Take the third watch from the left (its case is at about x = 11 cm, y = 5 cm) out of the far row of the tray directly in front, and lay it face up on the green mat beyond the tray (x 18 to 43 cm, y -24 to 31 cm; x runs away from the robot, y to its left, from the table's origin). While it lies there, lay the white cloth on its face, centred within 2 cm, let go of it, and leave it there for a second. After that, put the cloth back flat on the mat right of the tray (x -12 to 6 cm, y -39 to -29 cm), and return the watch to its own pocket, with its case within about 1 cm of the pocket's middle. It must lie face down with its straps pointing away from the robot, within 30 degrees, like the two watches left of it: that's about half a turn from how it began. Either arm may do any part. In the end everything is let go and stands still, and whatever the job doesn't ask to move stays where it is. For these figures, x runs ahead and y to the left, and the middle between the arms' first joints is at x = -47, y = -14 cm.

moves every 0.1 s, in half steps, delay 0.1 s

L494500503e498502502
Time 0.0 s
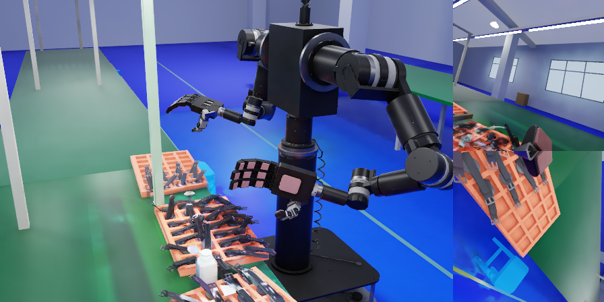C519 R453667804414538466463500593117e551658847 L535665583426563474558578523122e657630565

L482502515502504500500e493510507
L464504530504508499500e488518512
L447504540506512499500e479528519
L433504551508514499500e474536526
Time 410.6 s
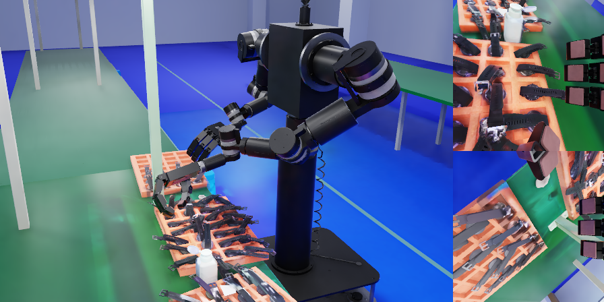C519 R478693754513564424404488473080e555647874 L449702649450584520536499593061e561640641

L489502524496516503500e515510504
L494502517496512503500e515508508
L494504517496510501500
L489502522496514503500
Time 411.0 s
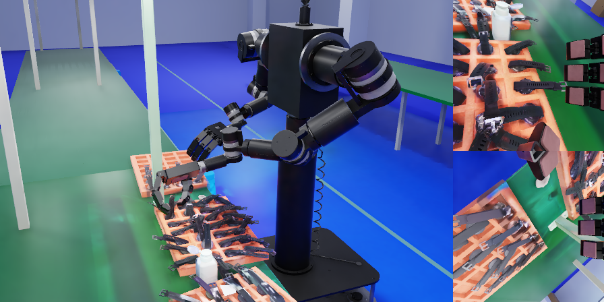C519 R478693754513564424404488473080e555647874 L447702653451584523545502589061e562642641

L489500524496516503500
L491500524496516503500
L492500517496512503500
L492502515496512501500e511504508
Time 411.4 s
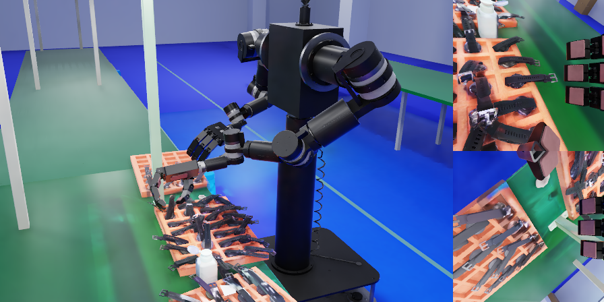C519 R478693754513564424404488473080e555647874 L445702658452584526555506583061e563642641

L491502518496512501500e514506510
L494504517498510500500
L494500517498512502500
L494500515498510502500
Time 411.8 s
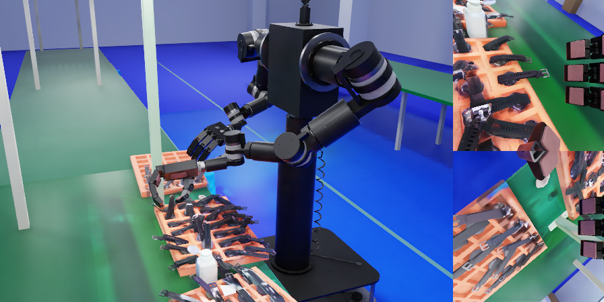C519 R478693754513564424404488473080e555647874 L443702662453584529563508578061e564643641

L494502513496508501500
L496500511496508501500
L495500509498506500500
L495502509500506500500e509502509
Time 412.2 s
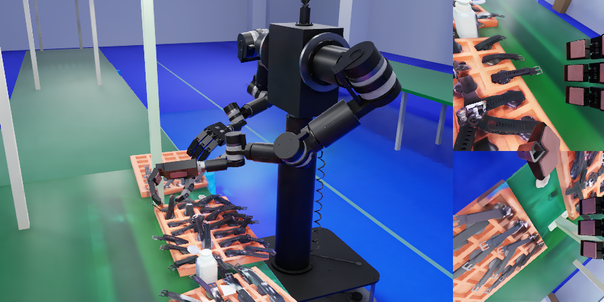C519 R478693754513564424404488473080e555647874 L442702664455584530567510574061e565643641

L495500509498506502500e510504511
L499504506498504500500
L497500507498506500500
L497500507
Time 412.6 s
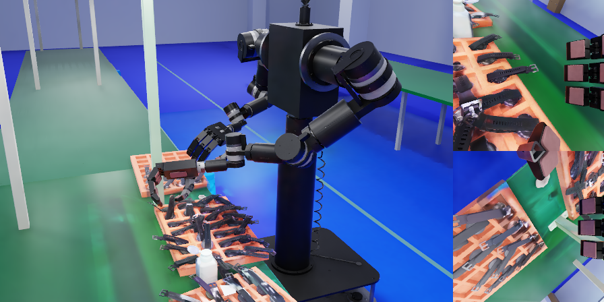C519 R478693754513564424404488473080e555647874 L441702666455584531570511571061e565643641

L499500506500504500500
L497500507
L498502502498502500500
L499500504498504502500
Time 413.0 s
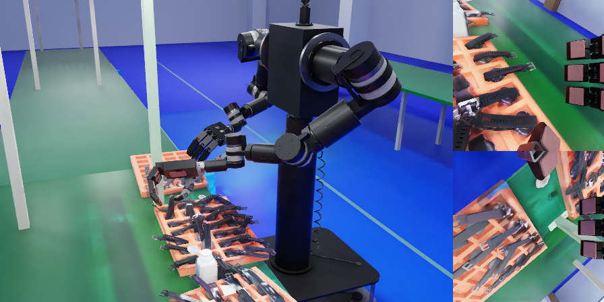C519 R478693754513564424404488473080e555647874 L441702667456584531571512569061e565644641

L499500504
L498500502498502500500e505500509
L497500505498504500500e506500511
L499502506
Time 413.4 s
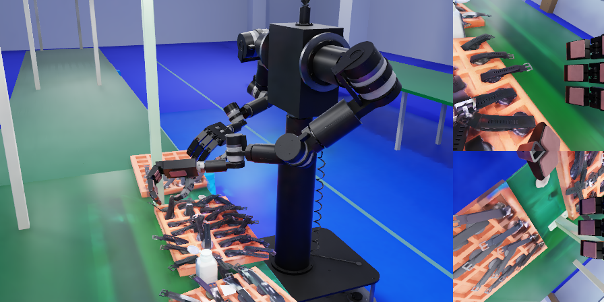C519 R478693754513564424404488473080e555647874 L440702669456584532573513567061e566644641

hold
L499500504500504500500
L499500504
L498502502
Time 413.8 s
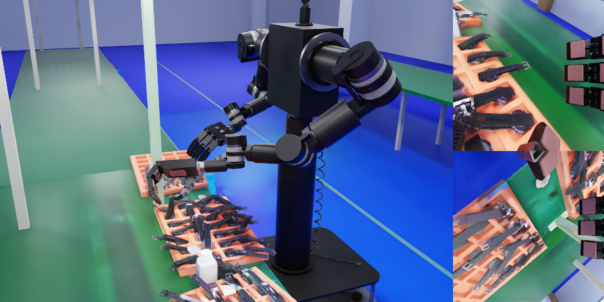C519 R478693754513564424404488473080e555647874 L440702669456584533575513565061e566644642

L499502504498502500500
hold
hold
hold
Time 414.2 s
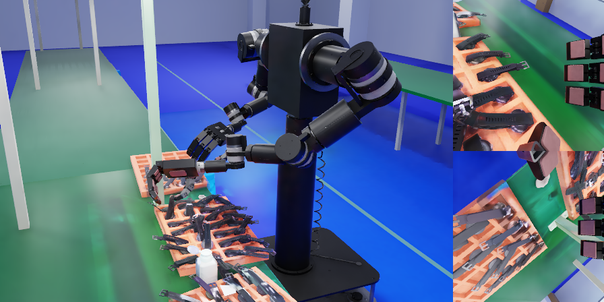C519 R478693754513564424404488473080e555647874 L440702670457584532575514565061e566644642

hold
hold
hold
hold
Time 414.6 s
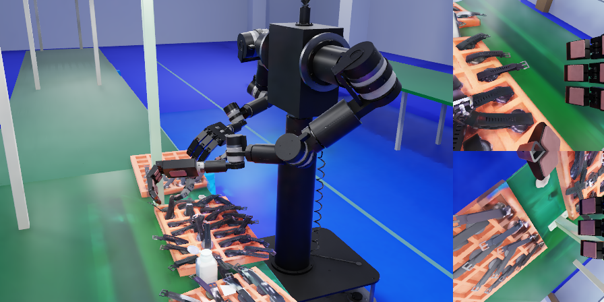C519 R478693754513564424404488473080e555647874 L440702670457584532575514565061e566644642

hold
hold
hold
hold
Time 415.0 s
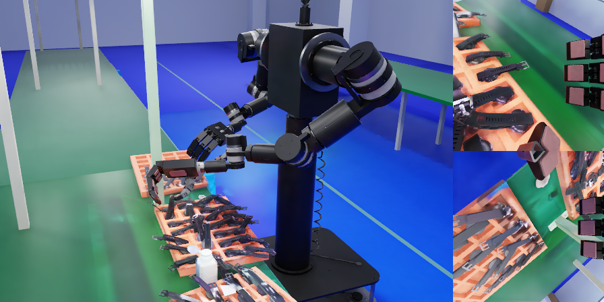C519 R478693754513564424404488473080e555647874 L440702670457584532575514565061e566644642

hold
hold
hold
hold
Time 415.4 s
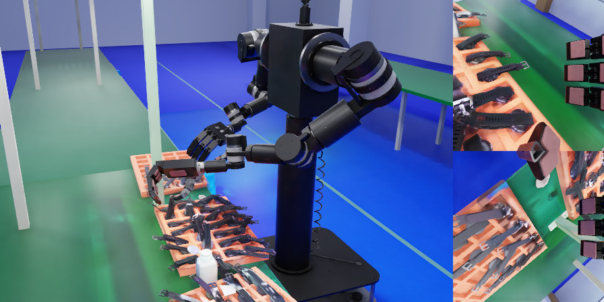C519 R478693754513564424404488473080e555647874 L440702670457584532575514565061e566644642

done
